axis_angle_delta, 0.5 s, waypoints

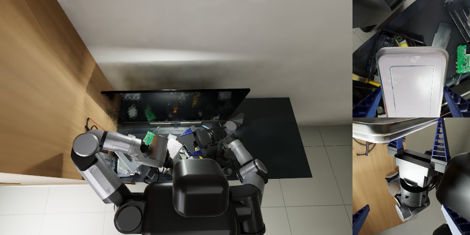R 276 -16 340, -33 91 26, -94 -34 0, 103. L 213 103 251, -1 1 -100, 59 81 0, 88. Camera 67 40 1253, 37 -1 -93, -3 -100 0

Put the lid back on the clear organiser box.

right position: 0.0 0.0 0.0; gripper: 10.3
left position: -1.7 9.2 -1.6; rotation: 0.29 0.18 0.94 33.3; gripper: 8.2
